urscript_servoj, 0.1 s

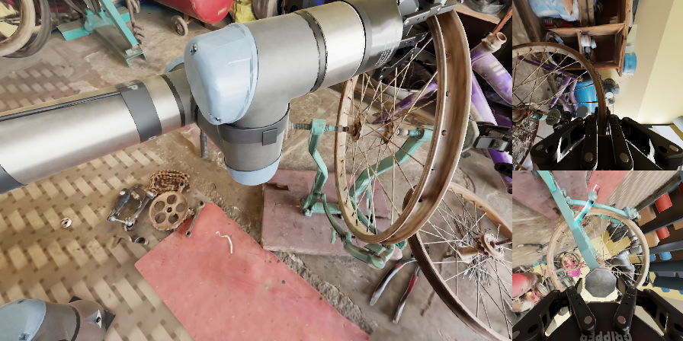R joints -85 -128 -52 -182 170 27, 588 -270 405, -26 97 0, -85 -23 48, 76. L joints -123 -104 -85 7 81 -89, 545 -103 615, 75 -66 -3, 1 -3 100, 17. Camera 152 4 751, 54 19 -82, 33 -94 -1
servoj([-1.4868, -2.2260, -0.9162, -3.1679, 2.9628, 0.4696]) # right
rq_move(34) # right
servoj([-2.1410, -1.8096, -1.4815, 0.1166, 1.4153, -1.5509]) # left
rq_move(204) # left

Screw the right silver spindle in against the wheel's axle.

servoj([-1.4867, -2.2354, -0.9042, -3.1991, 2.9596, -0.1316]) # right
rq_move(35) # right
rq_move(254) # left
